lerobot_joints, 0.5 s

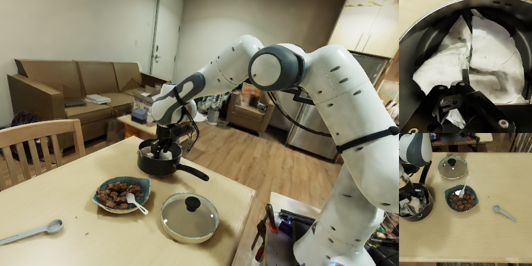R joints -10 47 -10 -92 12 139 -16, 655 -216 59, 1 0 -100, 13 99 0, 59. Camera 287 525 572, 25 -88 -40, -92 -35 20
{"j1.pos": -9.6, "j2.pos": 46.6, "j3.pos": -10.0, "j4.pos": -92.5, "j5.pos": 11.5, "j6.pos": 138.7, "j7.pos": -16.4, "grip.pos": 68}

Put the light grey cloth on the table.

{"j1.pos": -9.4, "j2.pos": 46.7, "j3.pos": -9.8, "j4.pos": -93.1, "j5.pos": 11.6, "j6.pos": 138.9, "j7.pos": -16.3, "grip.pos": 14}
